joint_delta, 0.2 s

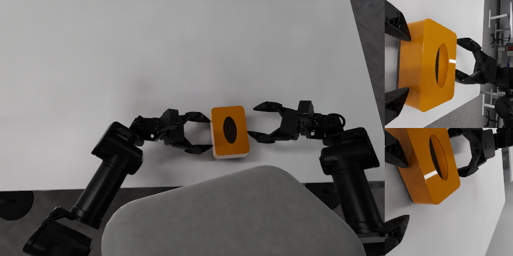R joints -2 -29 4 -81 -1 -2 67, 425 -189 48, 31 80 -51, 93 -36 1, 82. L joints -11 17 -28 -81 -5 3 -61, 381 -56 45, 4 -90 -43, -100 -5 1, 80. Camera 145 15 885, 29 -1 -96, -3 -100 0

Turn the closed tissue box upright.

R493506509521498481507498 L497493495514500485503496
